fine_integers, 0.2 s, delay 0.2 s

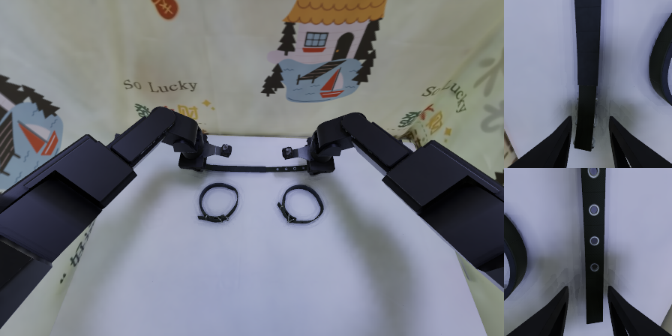R 566 -158 28, 9 2 -100, 100 0 9, 41. L 571 188 38, 9 -1 -100, -99 4 -9, 38. Base. Camera 217 23 630, 50 1 -87, 0 -100 -1
56577,-15842,2763,21826,21846,1175,4084,57059,18792,3792,-21352,22190,-1121,3799,0,0,0

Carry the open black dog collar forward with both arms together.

56480,-15951,1508,21878,21828,1065,4182,57011,19483,1956,-21409,22112,-976,3818,-25,-12,0
